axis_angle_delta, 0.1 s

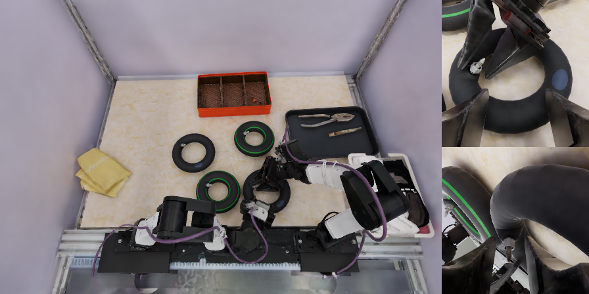R 197 -82 44, 14 69 -71, -29 -66 -69, 33. L 125 -100 54, 88 -47 -10, -47 -88 2, 65. Camera -160 10 979, 48 4 -88, 1 -100 -4

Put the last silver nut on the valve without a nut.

right position: 0.0 0.0 0.3; rotation: -0.15 -0.71 0.69 6.6; gripper: 3.4
left position: -0.3 1.3 -2.7; rotation: 0.97 0.05 -0.23 6.2; gripper: 6.5
